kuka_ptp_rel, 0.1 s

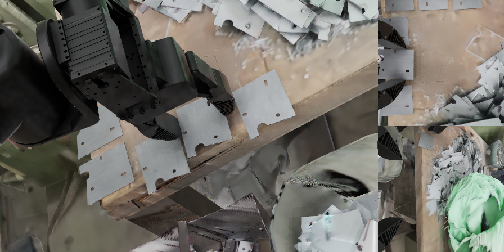R joints 22 -15 -15 -159 -40 78 -15, 374 -235 117, 81 11 -58, 13 -99 0, 94. L joints -70 21 -80 -74 146 31 80, 499 36 17, 12 2 -99, 10 -100 0, 56. Camera 72 -243 702, 49 34 -80, -12 -88 -45

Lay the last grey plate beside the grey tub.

L: PTP_REL {A1 -1.06, A2 0.29, A3 -2.17, A4 -0.94, A5 1.30, A6 -2.72, A7 -0.46}
L: GRIP(46.1)
